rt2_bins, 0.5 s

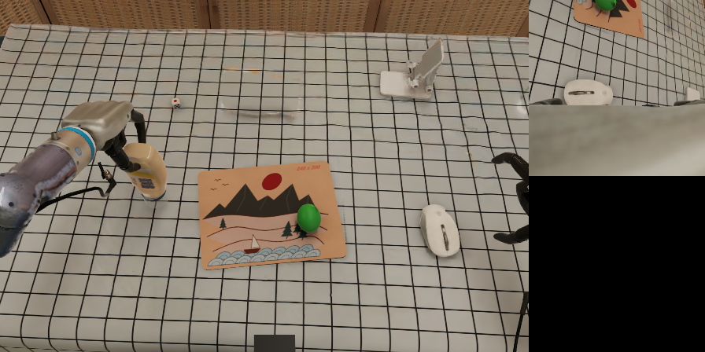R 360 -338 168, 35 60 -72, 88 6 48, 104, tips -21 72 137, -29 161 139, -36 80 97, -44 81 71, -62 81 66. L 418 229 171, -2 -41 -91, 100 -5 0, 36, tips 1 95 121, 19 125 146, 22 76 85, 36 80 71, 53 80 66. Camera -23 2 845, 52 3 -85, 4 -100 -1

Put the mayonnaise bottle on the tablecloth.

0 128 128 128 128 128 128 0 128 128 128 128 128 128 128 128 128 128 128 128 128 128 128 129 139 110 129 128 129 255 128 128 128 128 128 128 128 128 128 128 128 128 128 128 128
